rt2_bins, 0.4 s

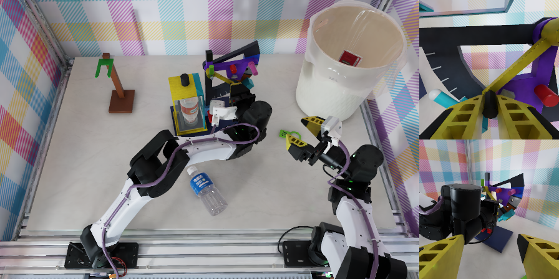R 269 -232 242, 70 72 4, 72 -70 0, 62. L 457 -77 185, 96 29 -5, 5 -2 100, 14. Camera -166 -6 948, 50 1 -87, -1 -100 -1

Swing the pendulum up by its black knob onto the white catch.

0 128 128 128 128 128 128 83 124 133 124 128 121 110 255
